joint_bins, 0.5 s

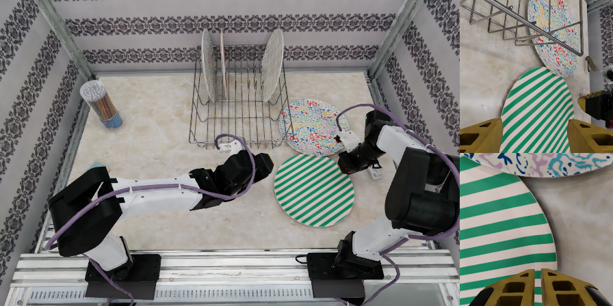R joints -15 94 55 -44 -8 -35, 289 -360 46, 14 10 -99, 33 -94 -4, 3. L joints -59 96 54 7 -15 -73, 257 -80 136, 61 -56 -56, 5 -68 73, 45. Camera -111 1 849, 50 1 -87, -1 -100 -1

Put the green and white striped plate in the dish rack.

128 128 128 128 128 128 6 114 144 103 178 146 92 125
